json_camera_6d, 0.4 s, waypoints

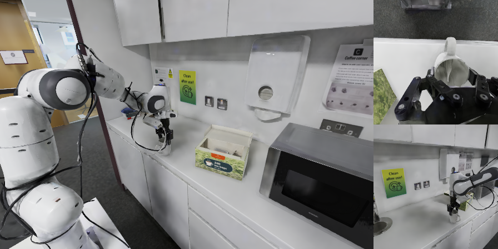R -133 108 964, 2 92 40, -73 -26 63, 71. Camera 587, -3 -91 -42
{"arm": {"position": [-0.133, 0.108, 0.964], "rotation": [-0.680, 0.302, -0.668, -0.733, -0.257, 0.630], "gripper": 0.071}}

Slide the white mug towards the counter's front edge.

{"arm": {"position": [-0.130, 0.101, 0.974], "rotation": [-0.697, 0.320, -0.642, -0.716, -0.273, 0.642], "gripper": 0.087}}
